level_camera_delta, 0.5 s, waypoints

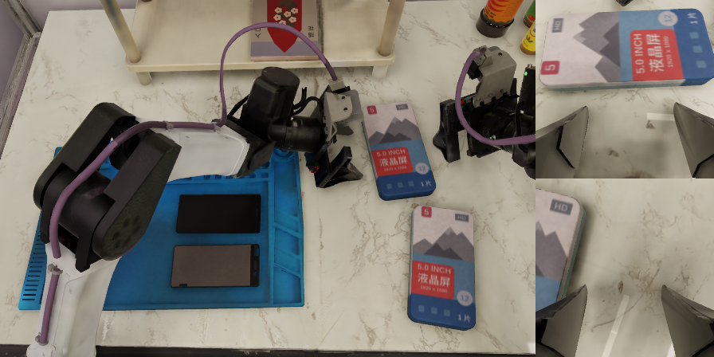R 292 672 421, -27 64 72, 93 0 36, 76. L 109 678 390, 93 36 8, 9 -2 -100, 85. Camera 701, -5 89 45, 100 5 0

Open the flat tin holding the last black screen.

R493505499499498500501 L509507501501501499501
